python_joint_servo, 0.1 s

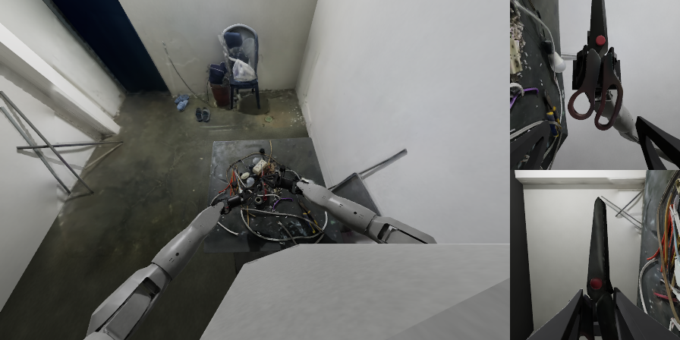R joints 3 -36 34 84 -105 -28 33, 473 -103 191, 54 84 2, 1 1 -100, 31. L joints 16 37 -61 -81 103 34 37, 411 -30 183, 11 -99 -1, 1 0 100, 89. Torso joints -67. Base. Head -17 63. Camera 176 40 923, 44 -13 -89, -29 -96 0
right.servo_j([0.048, -0.637, 0.598, 1.464, -1.832, -0.491, 0.570])
right.gripper.move(0.031)
left.servo_j([0.277, 0.640, -1.073, -1.408, 1.800, 0.600, 0.639])
left.gripper.move(0.089)
torso.move(-0.067)
base.move(0.000, 0.000, 0.000)
head.move(-0.297, 1.094)

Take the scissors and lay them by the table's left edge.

right.servo_j([0.048, -0.637, 0.598, 1.463, -1.832, -0.492, 0.571])
right.gripper.move(0.000)
left.servo_j([0.278, 0.640, -1.073, -1.408, 1.801, 0.594, 0.639])
